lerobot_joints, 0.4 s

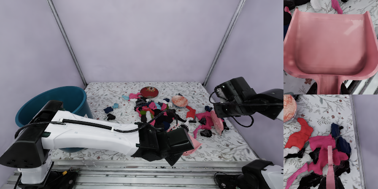R joints 20 60 49 -48 26 10, 265 -375 179, 60 -24 -76, -3 -96 28, 8. L joints -83 121 95 -32 -18 -27, 113 -117 105, 38 -46 -80, -78 -63 0, 26. Camera -92 8 579, 77 2 -64, 2 -100 -1
{"right_j1.pos": 20.0, "right_j2.pos": 60.3, "right_j3.pos": 48.8, "right_j4.pos": -47.6, "right_j5.pos": 25.7, "right_j6.pos": 9.6, "right_grip.pos": 8, "left_j1.pos": -83.2, "left_j2.pos": 121.4, "left_j3.pos": 94.9, "left_j4.pos": -31.9, "left_j5.pos": -18.3, "left_j6.pos": -27.2, "left_grip.pos": 27}

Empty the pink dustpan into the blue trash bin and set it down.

{"right_j1.pos": 20.7, "right_j2.pos": 60.7, "right_j3.pos": 47.1, "right_j4.pos": -47.5, "right_j5.pos": 27.7, "right_j6.pos": 10.7, "right_grip.pos": 0, "left_j1.pos": -81.4, "left_j2.pos": 131.3, "left_j3.pos": 105.0, "left_j4.pos": -33.8, "left_j5.pos": -12.4, "left_j6.pos": -20.8, "left_grip.pos": 0}
